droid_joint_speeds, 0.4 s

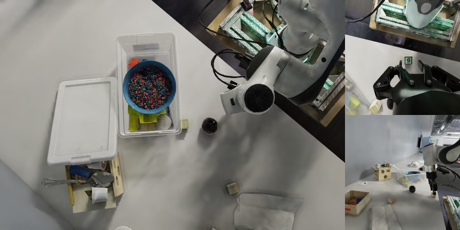R joints 14 -29 -15 -167 -12 124 -4, 254 -6 50, -25 -5 -97, -25 97 1, 58. Camera 592 -45 1204, -10 -8 -99, -67 74 0

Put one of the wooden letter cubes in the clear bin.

[-0.03, 0.11, 0.01, -0.07, -0.01, 0.17, -0.01, 0.34]
